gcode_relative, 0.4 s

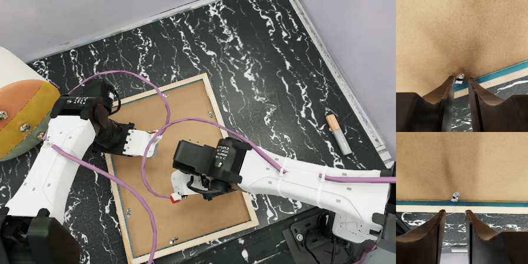R 199 -107 69, -1 0 -100, 100 -7 -1, 25. L 393 152 33, -9 -13 -99, -86 51 1, 17. Camera 142 2 757, 27 -10 -96, -35 -94 0

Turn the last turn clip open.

T1 G91 G1 X-0.3 Y-0.3 Z-0.3 A0.0 B0.0 C0.0 S26.1
T2 G91 G1 X3.6 Y0.3 Z-4.7 A-0.6 B-0.7 C-1.3 S14.5
